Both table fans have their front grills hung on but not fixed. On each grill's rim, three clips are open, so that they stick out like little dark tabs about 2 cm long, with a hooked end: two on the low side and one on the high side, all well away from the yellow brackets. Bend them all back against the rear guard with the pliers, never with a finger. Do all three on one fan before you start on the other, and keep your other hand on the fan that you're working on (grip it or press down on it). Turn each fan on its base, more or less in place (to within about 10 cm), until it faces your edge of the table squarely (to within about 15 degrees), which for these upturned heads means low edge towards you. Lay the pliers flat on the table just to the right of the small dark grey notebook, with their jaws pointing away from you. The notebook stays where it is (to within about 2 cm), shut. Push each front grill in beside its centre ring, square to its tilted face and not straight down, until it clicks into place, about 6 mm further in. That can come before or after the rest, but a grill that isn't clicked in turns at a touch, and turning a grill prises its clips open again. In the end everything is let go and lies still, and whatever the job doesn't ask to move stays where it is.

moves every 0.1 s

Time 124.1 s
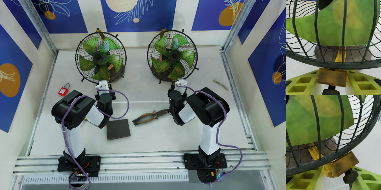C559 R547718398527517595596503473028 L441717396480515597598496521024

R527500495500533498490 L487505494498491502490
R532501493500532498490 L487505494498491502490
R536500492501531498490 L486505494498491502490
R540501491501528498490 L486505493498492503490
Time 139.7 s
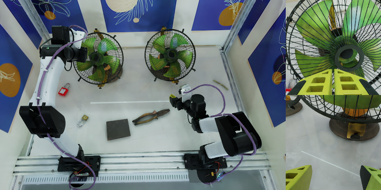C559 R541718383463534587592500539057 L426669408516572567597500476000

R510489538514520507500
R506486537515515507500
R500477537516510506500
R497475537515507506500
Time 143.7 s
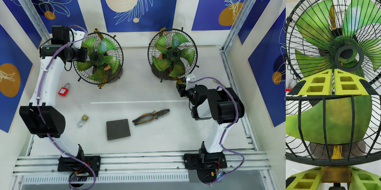C559 R550716403461518590592500540023 L426669408516572567597500476000

R536500515499477500490
R536500517499476500490
R536500517498475500490
R535500515498475501490
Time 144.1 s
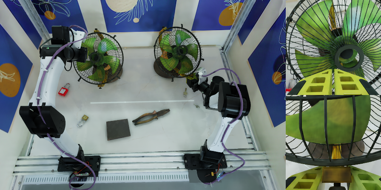C559 R563716411442518580581500559023 L426669408516572567597500476000

R535500512498475501490
R533500507498476501490
R533500502498477501490
R530501496498481501490
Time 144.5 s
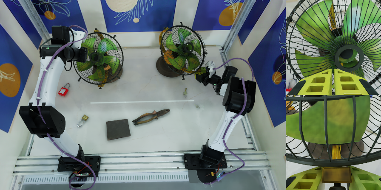C559 R574716419427520566567500574023 L426669408516572567597500476000

R529501491498484502490
R523501484498488503490
R520501479499491503490
R516501477499494504490
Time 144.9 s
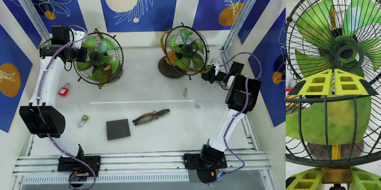C559 R580716419422522558560500580023 L426669408516572567597500476000

R513501477500496505490
R509501480500497505490
R506500483500497505490
R505500484500497505490
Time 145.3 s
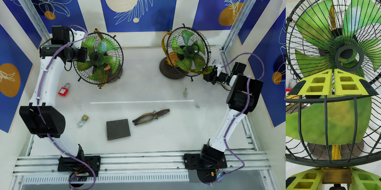C559 R581717418421522558559500581023 L426669408516572567597500476000

R505500485500497505490
R505500485500497505490
R504500485500498505490
R503500486500498505490
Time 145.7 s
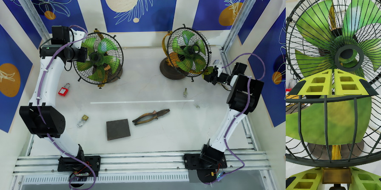C559 R582717417421522557559499581023 L426669408516572567597500476000

R502500488499498505490
R501500489499498505490
R501500489499498505490
R500500491499498505490
